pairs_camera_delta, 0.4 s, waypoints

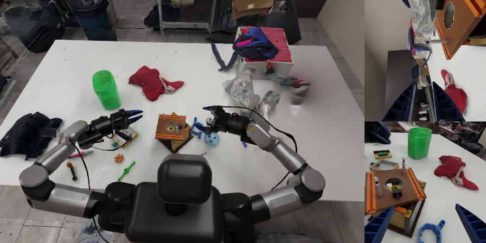R 93 -21 1024, -80 -21 56, 46 -82 35, 96. L -212 -38 1024, 82 -34 47, -16 66 74, 27. Camera 1051, 0 -55 -83

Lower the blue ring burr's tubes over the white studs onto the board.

R: position x=+49 y=-12 z=+50 rotation rx=-4.4 ry=+5.9 rz=+4.7 grip=+1 | L: position x=+0 y=+0 z=+0 rotation rx=-0.1 ry=+0.0 rz=+0.0 grip=+1
